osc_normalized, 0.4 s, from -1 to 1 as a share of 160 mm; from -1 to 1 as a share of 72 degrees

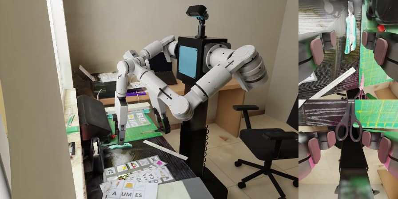R 238 25 55, -26 0 -96, -3 -100 1, 63. L 548 72 77, 4 -22 -97, -7 -97 22, 75. Camera 752 1148 711, -32 -88 -34, -94 34 0

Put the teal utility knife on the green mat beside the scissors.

[0.241, -0.614, 0.022, 0.003, 0.034, 0.000, -0.23, -0.015, -0.106, -0.056, 0.099, 0.002, -0.002, -0.48]
